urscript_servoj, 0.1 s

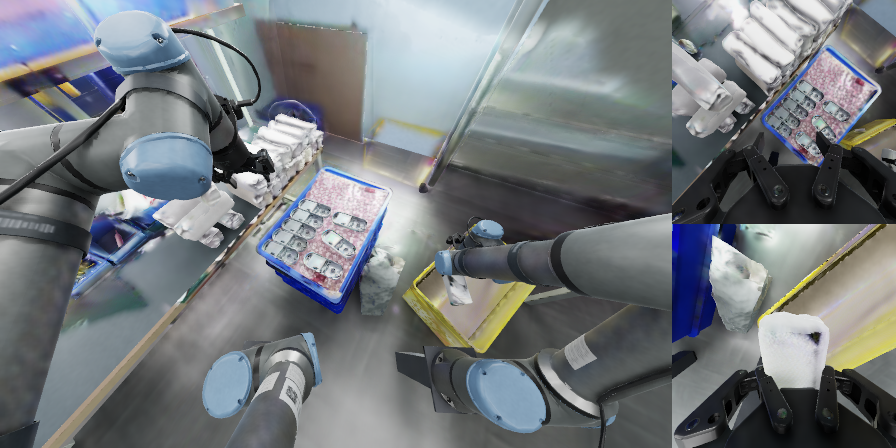R joints -89 -113 -137 -30 90 -2, 355 -435 515, -17 -1 -99, 3 -100 1, 63. L joints -75 -71 -100 -82 90 -1, 440 287 1006, 28 7 -96, 26 -97 0, 80. Camera 86 43 1364, 53 4 -85, 2 -100 -3
servoj([-1.5547, -1.9661, -2.3877, -0.5268, 1.5675, -0.0294]) # right
rq_move(72) # right
servoj([-1.3049, -1.2395, -1.7527, -1.4275, 1.5741, -0.0089]) # left
rq_move(22) # left

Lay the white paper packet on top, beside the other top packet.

servoj([-1.4716, -1.8303, -2.3291, -0.7107, 1.6341, 0.3164]) # right
rq_move(188) # right
servoj([-1.4416, -1.2390, -1.8009, -1.3850, 1.5191, 0.1723]) # left
rq_move(1) # left
